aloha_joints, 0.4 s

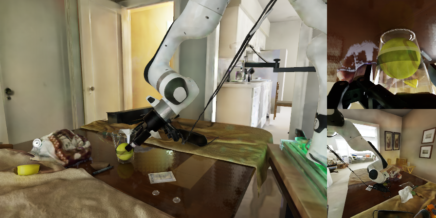R joints 19 41 -19 -115 131 146 -142, 673 34 58, 68 34 -65, -46 89 -1, 84. Camera 320 717 321, 29 -94 -16, -96 -29 -1
[0.328, 0.718, -0.340, -2.003, 2.291, 2.548, -2.474, 0.94]

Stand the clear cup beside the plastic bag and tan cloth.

[0.335, 0.719, -0.332, -1.994, 2.281, 2.585, -2.438, 0.94]
